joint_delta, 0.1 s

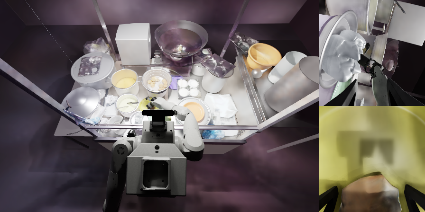R joints -56 -5 94 46 -72 -42 2, 652 128 24, 19 30 -93, 71 -69 -8, 88. L joints -59 11 4 -127 111 -1 14, 277 271 210, 99 0 -15, 15 17 97, 38. Camera -197 -31 1553, 49 3 -87, 2 -100 -2

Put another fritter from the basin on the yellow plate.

R497488490529494486484501 L500500500500500500500501
